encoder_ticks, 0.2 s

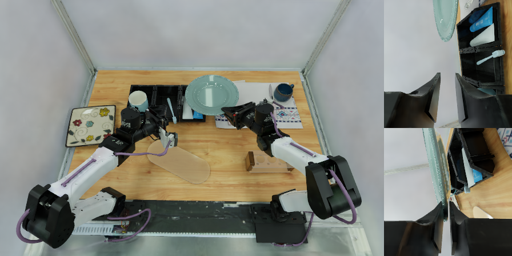R joints 19 77 35 23 -12 86, 359 -110 184, 80 49 -33, -28 -18 -94, 7. L joints -25 60 36 5 20 89, 322 126 227, 65 -69 -32, -33 12 -94, 25. Camera -172 10 947, 51 2 -86, 2 -100 -1
2260,2924,2449,2307,1911,3026,7,1759,2727,2456,2103,2274,3055,25

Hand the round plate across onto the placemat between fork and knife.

2208,2920,2419,2360,1919,3034,0,1756,2742,2485,2048,2225,2985,24
